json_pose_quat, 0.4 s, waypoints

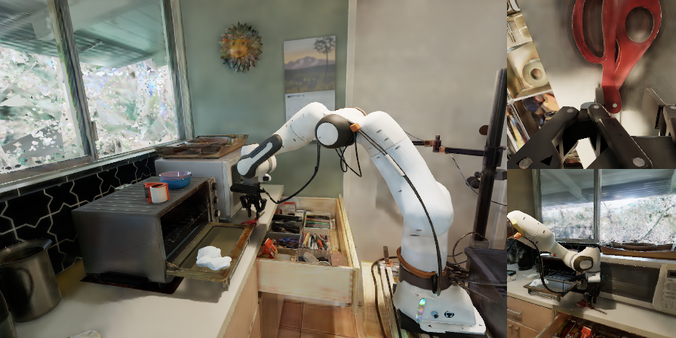R 633 -266 258, 0 1 -100, 98 -18 0, 44. Camera 206 789 757, 36 -91 -23, -93 -36 -5
{"arm": {"position": [0.633, -0.266, 0.258], "rotation": [0.004, -0.768, -0.640, -0.004], "gripper": 0.044}}

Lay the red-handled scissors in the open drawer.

{"arm": {"position": [0.625, -0.255, 0.251], "rotation": [0.000, -0.780, -0.626, 0.002]}}
